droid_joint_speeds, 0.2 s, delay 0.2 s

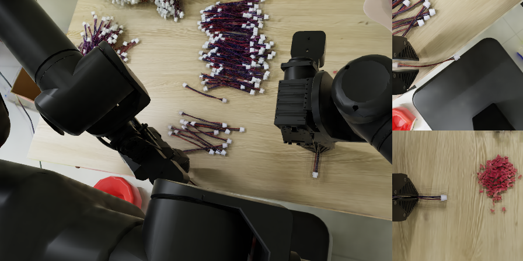R joints 3 -69 19 -130 -139 46 -77, 241 -269 23, 0 2 -100, 5 -100 -2, 3. L joints -97 6 -112 -133 85 72 5, 150 4 28, 0 0 -100, -80 60 0, 14. Camera 52 -348 742, 23 41 -88, 21 -91 -37

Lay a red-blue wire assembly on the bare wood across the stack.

[-0.02, 0.03, 0.04, 0.04, 0.05, 0.01, 0.00, 1.00, 0.04, -0.01, -0.05, 0.03, -0.05, -0.02, 0.01, 0.85]
